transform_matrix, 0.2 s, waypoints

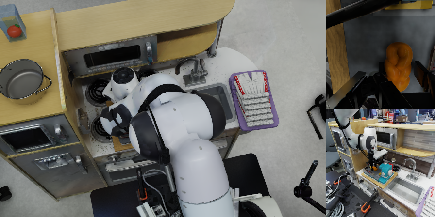R 586 140 85, 0 0 -100, -100 -6 0, 45. Camera -21 131 1462, 41 -8 -91, -19 -98 0
matrix: 0.056 -0.998 -0.002 0.586 -0.998 -0.056 0.000 0.140 -0.001 0.002 -1.000 0.085; gripper: 0.045

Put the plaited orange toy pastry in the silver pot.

matrix: 0.056 -0.998 -0.002 0.590 -0.998 -0.056 0.001 0.141 -0.001 0.002 -1.000 0.082; gripper: 0.004
